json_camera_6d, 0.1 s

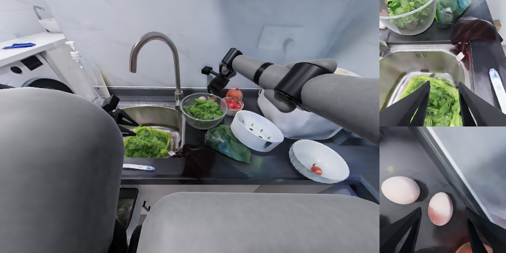R 131 -192 717, -25 38 89, 60 -67 45, 61. L -203 10 462, 83 32 47, 4 79 -61, 40. Base. Camera 436, 0 -70 -72
{"right": {"position": [0.131, -0.192, 0.717], "rotation": [-0.762, -0.645, 0.059, 0.598, -0.665, 0.448], "gripper": 0.061}, "left": {"position": [-0.203, 0.010, 0.462], "rotation": [0.561, -0.525, -0.640, 0.042, 0.791, -0.611], "gripper": 0.040}, "base": [0.000, 0.000, 0.000]}

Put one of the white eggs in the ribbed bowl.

{"right": {"position": [0.130, -0.181, 0.728], "rotation": [-0.762, -0.645, 0.060, 0.596, -0.661, 0.455], "gripper": 0.062}, "left": {"position": [-0.203, 0.010, 0.463], "rotation": [0.561, -0.526, -0.639, 0.042, 0.790, -0.612], "gripper": 0.040}, "base": [0.000, 0.000, -0.001]}
